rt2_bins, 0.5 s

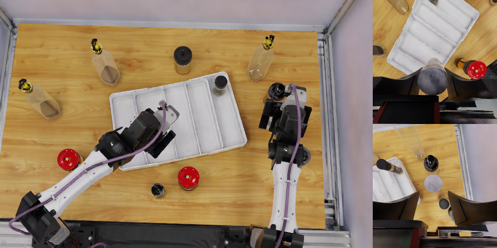R 381 -371 176, 74 -13 -66, -18 -98 0, 81. L 308 8 179, 45 -43 -78, -69 -72 0, 60. Camera 17 -92 1465, 25 1 -97, 3 -100 0

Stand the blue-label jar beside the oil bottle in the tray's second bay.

0 144 126 88 127 129 128 25 126 126 92 128 128 125 126
